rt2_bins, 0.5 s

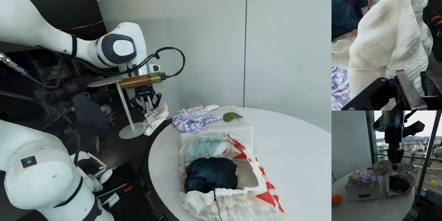R 342 131 328, -3 -3 -100, -90 44 2, 24. Camera 190 -397 564, 37 84 -39, 86 -47 -20

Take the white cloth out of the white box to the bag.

0 127 128 72 128 127 128 255
